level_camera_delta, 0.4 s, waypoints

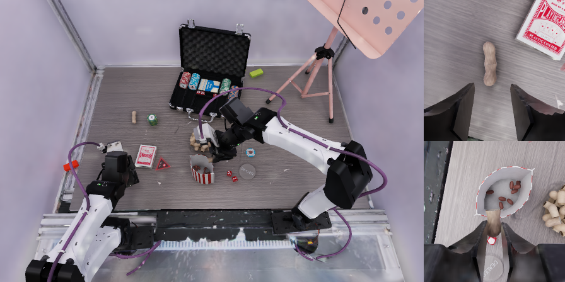R 3 791 364, -69 70 -18, -22 3 98, 18. L -315 892 336, -22 76 61, 95 1 33, 44. Camera 955, 0 88 47, 100 0 0

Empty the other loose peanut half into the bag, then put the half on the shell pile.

R514507506503521495497 L500500500500500500501
